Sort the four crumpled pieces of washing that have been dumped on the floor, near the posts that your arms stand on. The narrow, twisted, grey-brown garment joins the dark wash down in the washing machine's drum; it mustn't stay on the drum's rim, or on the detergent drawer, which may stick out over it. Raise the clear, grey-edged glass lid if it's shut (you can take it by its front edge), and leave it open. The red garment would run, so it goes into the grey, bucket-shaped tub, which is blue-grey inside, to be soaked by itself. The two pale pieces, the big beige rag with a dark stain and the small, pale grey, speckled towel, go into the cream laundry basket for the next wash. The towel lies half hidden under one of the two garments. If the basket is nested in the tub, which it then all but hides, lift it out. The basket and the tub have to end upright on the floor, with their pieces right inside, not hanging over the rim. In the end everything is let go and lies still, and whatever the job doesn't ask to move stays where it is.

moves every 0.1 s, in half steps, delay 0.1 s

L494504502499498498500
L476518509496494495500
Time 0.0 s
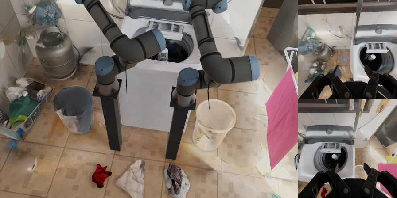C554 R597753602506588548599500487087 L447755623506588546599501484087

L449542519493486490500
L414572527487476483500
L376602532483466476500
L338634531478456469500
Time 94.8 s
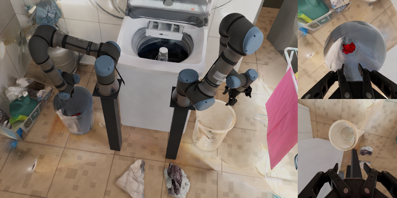C554 R645890524472595509503510401087 L353960580506600501575495566050

R449664388494540516500
R428660390494540516500
R407666388495542518500
R388666389495544518500
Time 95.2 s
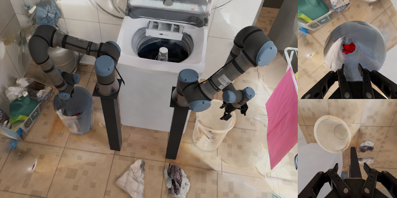C554 R640911510467594511485507401087 L353960580506600501575495566050

R377656400497542518500
R375638414496538516500
R382616430498534513500
R398592449499526511500
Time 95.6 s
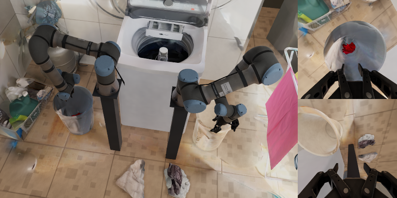C554 R626929497462591516468503405087 L353960580506600501575495566050

R423564464498520509500
R450542479499512504500
R472524489499508502500
R486512496
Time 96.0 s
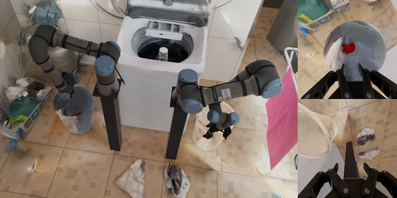C554 R615938492460590519460501409087 L353960580506600501575495566050

R495506497
R498504499
hold
hold
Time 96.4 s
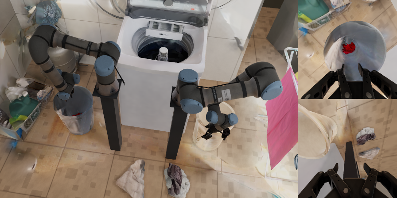C554 R614939492460590519458501409087 L353960580506600501575495566050

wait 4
R505508496500502500500
R510534483499510498500
R518574461499520496500
R520622434496534495500
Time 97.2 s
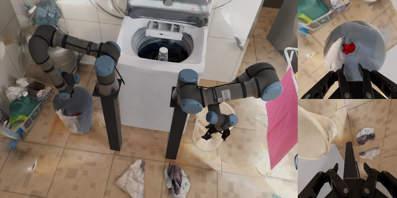C554 R615941491461590520457501410087 L353960580506600501575495566050

R518672403496546493500
R503718376493558492500
R497680397494548493500
R472708383493556492500
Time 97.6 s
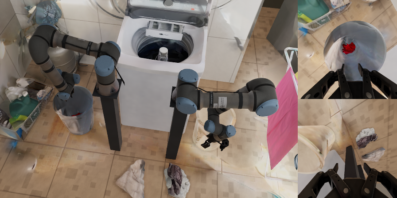C554 R617959481467591524442501419087 L353960580506600501575495566050

R441730378491562492500
R446686401492550494500
R414712398491558492500
R385726404490562493500
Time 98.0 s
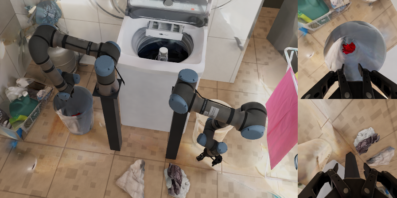C554 R613984467476593528425501434087 L353960580506600501575495566050

R400682427492550494500
R373696437490556495500
R356698455488558495500
R340700472489560497500
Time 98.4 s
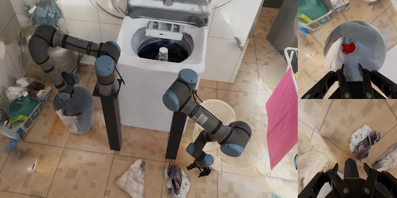C554 R600999457486595529411501454087 L353960580506600501575495566050

R370656484491548498500
R377640500491544498500
R395614510493538498500
R416588512494530500500
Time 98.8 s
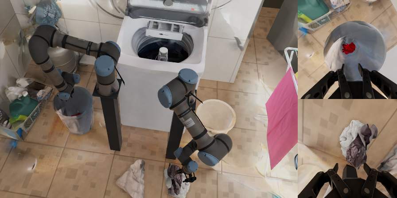C554 R584999454493596527403500474087 L353960580506600501575495566050

R441560511496520499500
R465536508498512499500
R481518506498506501500
R490510503
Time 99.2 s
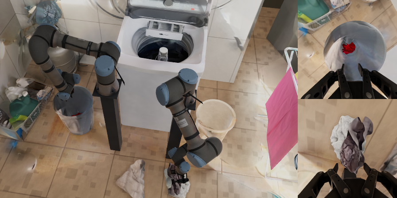C554 R576999456496597526401500484087 L353960580506600501575495566050

R496504501
hold
hold
hold
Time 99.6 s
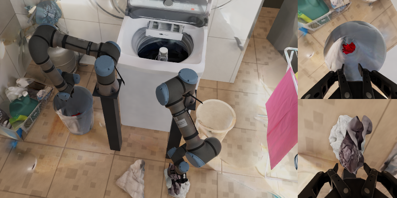C554 R575999456496597525401500484087 L353960580506600501575495566050

hold
R500506500500500500460
R500512500500500500460
R500516500500500500460
R501518502
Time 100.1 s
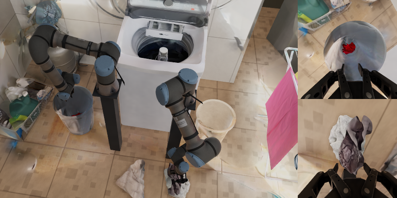C554 R575999456496597525401500485079 L353960580506600501575495566050

R501518502502500499464
R501518502502500499480
R501516502502500499488
R501516502500500500488
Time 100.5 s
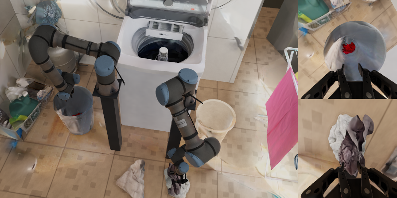C554 R575999456496597525401500485042 L353960580506600501575495566050

R500514500
R500512500
R500512500
R500510500
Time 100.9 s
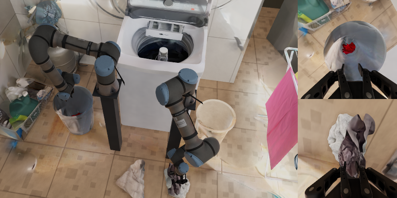C554 R575999456496597525401500485035 L353960580506600501575495566050

R501510502
R499508502
R499508502
R499508502
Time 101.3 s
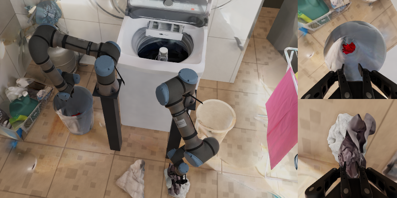C554 R575999456496597525401500485035 L353960580506600501575495566050

R500508500
R500508500
R500508500
R500508500
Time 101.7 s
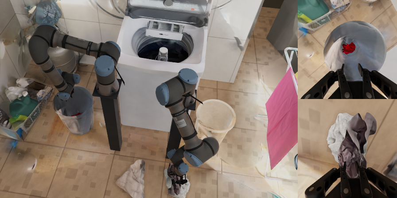C554 R575999456496597525401500485035 L353960580506600501575495566050

R501508502
R499506502
R499504502
hold
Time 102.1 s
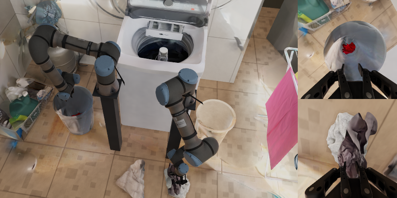C554 R575999456496597525401500485035 L353960580506600501575495566050

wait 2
R500502500
R500504500
R500506500
R500508500
R500508500
R500508500
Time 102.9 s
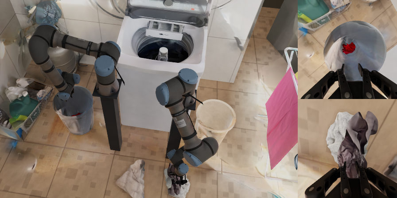C554 R575999456496597525401500485035 L353960580506600501575495566050

R500508500
R500508500
R500508500
R500508500
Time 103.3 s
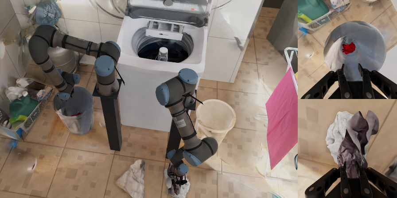C554 R575999456496597525401500485035 L353960580506600501575495566050

R500506500
R500506500
R500506500
R500506500
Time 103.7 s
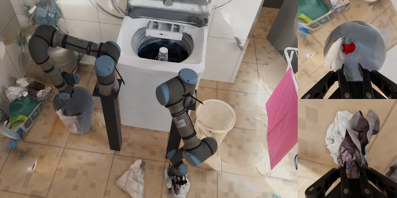C554 R575999456496597525401500485035 L353960580506600501575495566050

R500508500
R500508500
R500508500
R500508500
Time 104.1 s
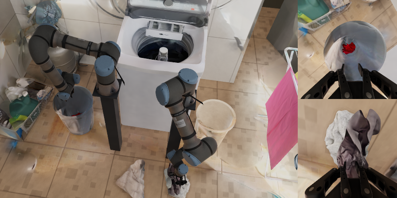C554 R575999456496597525401500485035 L353960580506600501575495566050

R500508500
R500508500
R500500500
R500500500
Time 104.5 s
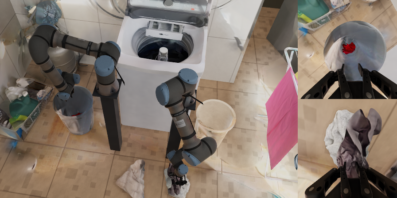C554 R575999456496597525401500485035 L353960580506600501575495566050

R500496500
hold
R500498500500500500490
R500500500500500500490
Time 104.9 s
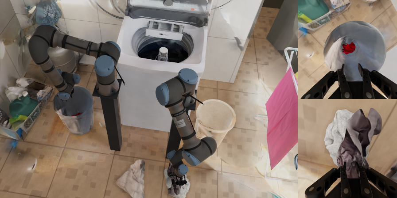C554 R575999456496597525401500485035 L353960580506600501575495566050

R501500498500500500481
R501502498500500500481
R501502498500500500482
R501504498500500500483
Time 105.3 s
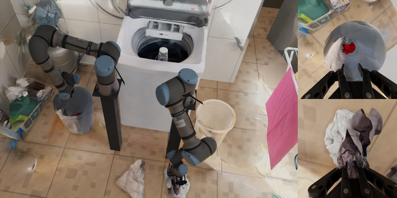C554 R575999456496597525401500485021 L353960580506600501575495566050

R500504500500500500483
R500504500500500500483
R498504501500500500487
R498502501500500500490
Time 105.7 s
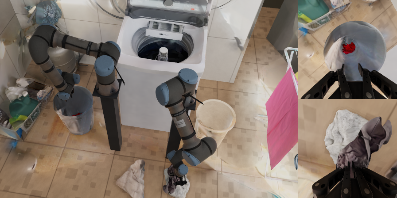C554 R575999456496597525401500485009 L353960580506600501575495566050

R498502501500500500490
R498500501500500500490
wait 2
R502474499
R506448498
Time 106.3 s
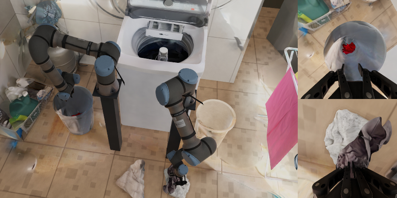C554 R575999456496597525401500485009 L353960580506600501575495566050

R517408495502494501491
R531376491502490501491
R547352488504482501491
R560336491507474502491
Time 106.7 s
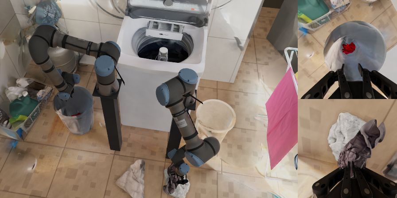C554 R576999456495596526401499483009 L353960580506600501575495566050

R552370493507478502491
R558366498509474502491
R563362502509470504491
R569348509512464505491
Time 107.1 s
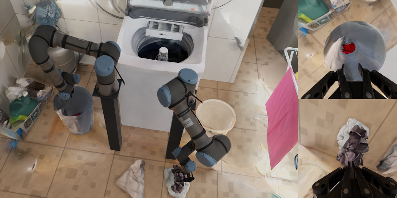C554 R583999455491596528404499473009 L353960580506600501575495566050

R575336516512460505491
R558372514509468504491
R558368521509466504491
R559364524510466505491
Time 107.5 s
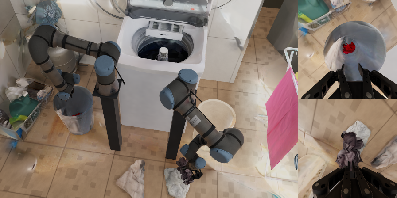C554 R591999456485594531409499459009 L353960580506600501575495566050

R563348530510462505491
R568336534510458505491
R552370529507468504491
R551366533507466504491
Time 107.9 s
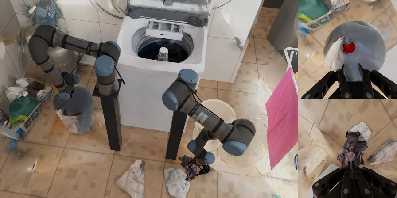C554 R598990459478592532416499446009 L353960580506600501575495566050

R550362535507466504491
R554348541507462504491
R557336546507460504491
R544370537507468504491
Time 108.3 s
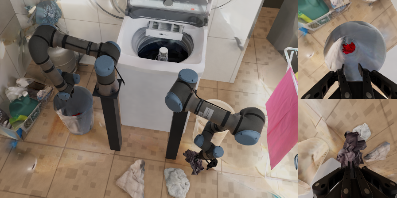C554 R604974463472591531424499434009 L353960580506600501575495566050

R543366542505468503491
R542362544505466503491
R546348549504462501491
R547336555504460501491
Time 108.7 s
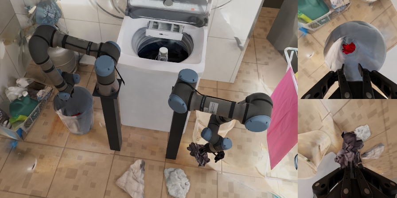C554 R610957468466590529435500424009 L353960580506600501575495566050

R538372543504468501491
R536368546504468499491
R539364549503468497491
R543350554501464496491
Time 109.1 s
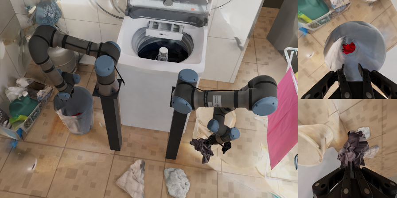C554 R615940474462589525446501416009 L353960580506600501575495566050

R549338561500460494491
R537374548500470494491
R538372551500468492491
R538368553501468489491
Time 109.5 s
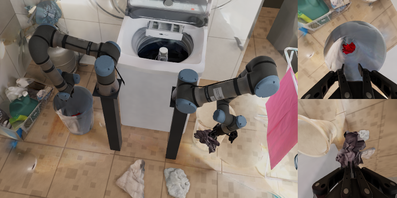C554 R621923480461590520459503409009 L353960580506600501575495566050

R541354563500464487491
R545342570500460485491
R535376556500468487491
R534374561500468485491
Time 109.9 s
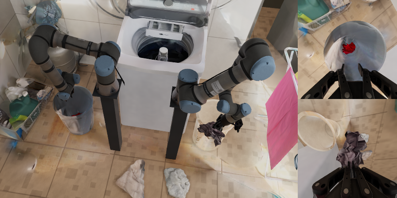C554 R626906487463592515473504404009 L353960580506600501575495566050

R534372565499466484491
R536360575501462481491
R539348582500458479491
R535342590502456477491
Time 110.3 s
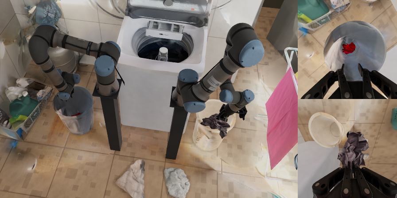C554 R631890495467594509487506401009 L353960580506600501575495566050

R525378570501466483491
R521378573503464482491
R518374576503464482491
R516362585503460480491
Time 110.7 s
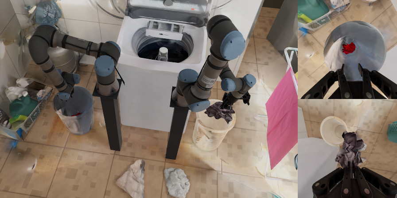C554 R635874504474596505504506400009 L353960580506600501575495566050

R512348592502456479491
R507380573503466482491
R501376575503464482491
R493372577504462484491
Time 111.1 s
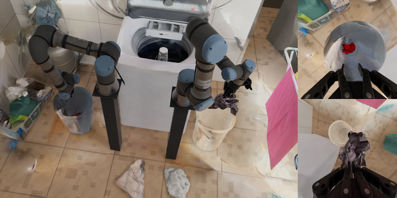C554 R636858514481598502521507402009 L353960580506600501575495566050

R487360583503458482491
R476348588503456482491
R478380569502466487491
R470376569502464487491
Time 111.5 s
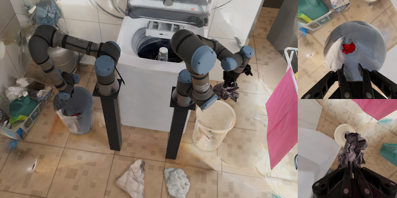C554 R635842524487599501537506407009 L353960580506600501575495566050

R460374570503462489491
R451362575505458488491
R438352579505452488491
R447384561504462491491
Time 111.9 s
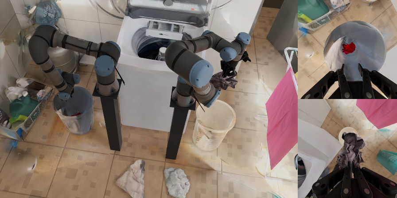C554 R631827533492600500552505414009 L353960580506600501575495566050

R441382561504462491491
R431382562504460493491
R420374567506454492491
R404366570506450492491
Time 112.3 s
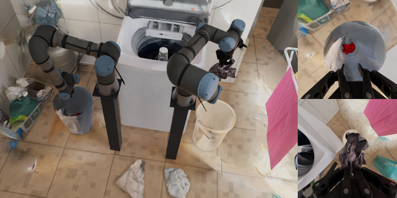C554 R624812541495600501566503425009 L353960580506600501575495566050

R394364571506446492491
R415396552505458494491
R408398550505454494491
R403398547505452496491
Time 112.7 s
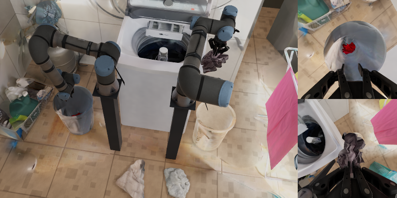C554 R612797549498600502580503440009 L353960580506600501575495566050

R391394546505446494491
R380392545505440494491
R376396538505438494491
R375400530505436494491
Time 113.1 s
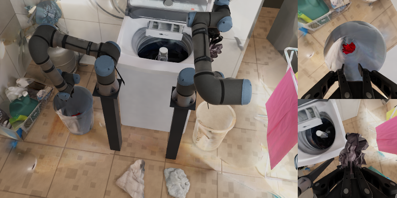C554 R600785555500600503591502458009 L353960580506600501575495566050

R379408521506436492491
R386414515506436492491
R415438508507450494491
R443458504505466496491
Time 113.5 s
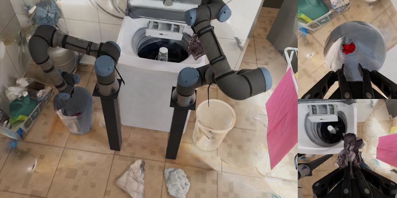C554 R585774558501600505599499484009 L353960580506600501575495566050

R469476501504480499491
R485488500502490499491
R494494500
R498496501
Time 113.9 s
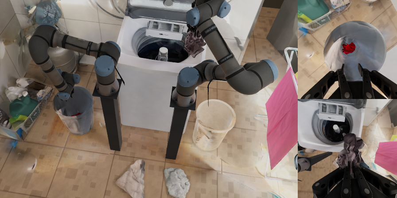C554 R580770558502600507600498495009 L353960580506600501575495566050

hold
hold
hold
hold
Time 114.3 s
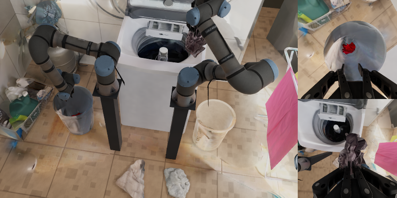C554 R580770559502600507600498496009 L353960580506600501575495566050

hold
hold
hold
hold
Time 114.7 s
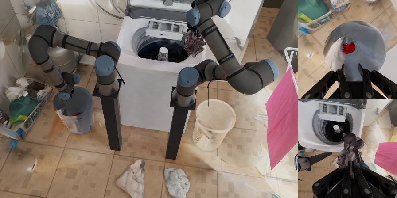C554 R580770558502600507600498496009 L353960580506600501575495566050

hold
hold
hold
hold
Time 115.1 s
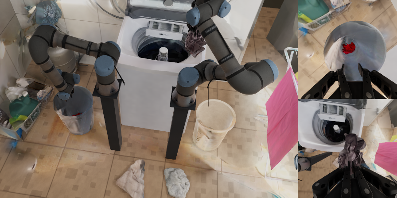C554 R580770559502600508600498496009 L353960580506600501575495566050

hold
hold
hold
hold
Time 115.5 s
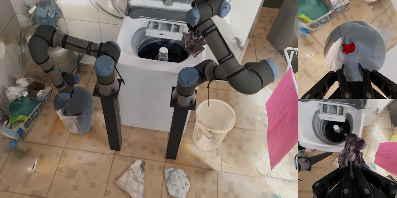C554 R580770559502600507600498496009 L353960580506600501575495566050

hold
hold
hold
hold
